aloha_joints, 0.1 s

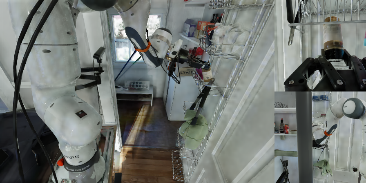R joints 49 7 -5 -120 -90 119 125, 599 307 366, 89 -37 -28, 38 92 0, 44. Camera 192 -282 592, 6 84 -53, 100 -6 0
[0.857, 0.117, -0.095, -2.087, -1.571, 2.084, 2.178, 0.50]

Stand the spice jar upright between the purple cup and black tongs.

[0.807, 0.136, -0.111, -2.013, -1.360, 2.224, 1.991, 0.04]
